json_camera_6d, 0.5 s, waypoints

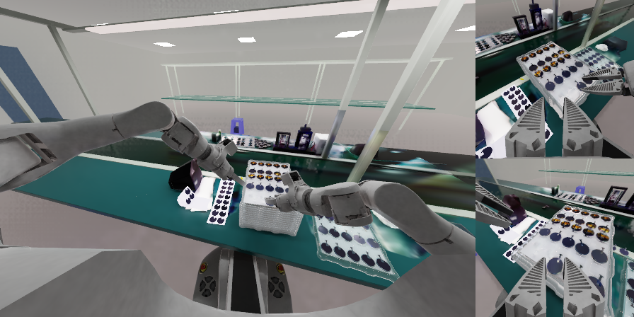R 155 182 617, -26 25 93, 93 -17 31, 45. L 5 99 617, 47 50 73, 63 40 -67, 47. Base. Camera 658, 0 -86 -51
{"right": {"position": [0.155, 0.182, 0.617], "rotation": [-0.240, -0.952, 0.192, 0.935, -0.173, 0.310], "gripper": 0.045}, "left": {"position": [0.005, 0.099, 0.617], "rotation": [0.623, -0.772, 0.126, 0.626, 0.395, -0.672], "gripper": 0.047}, "base": [0.000, 0.000, 0.000]}

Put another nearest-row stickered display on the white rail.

{"right": {"position": [0.156, 0.190, 0.624], "rotation": [-0.240, -0.952, 0.189, 0.935, -0.175, 0.307], "gripper": 0.045}, "left": {"position": [0.005, 0.099, 0.616], "rotation": [0.623, -0.772, 0.125, 0.626, 0.396, -0.671], "gripper": 0.047}, "base": [0.000, 0.000, 0.000]}
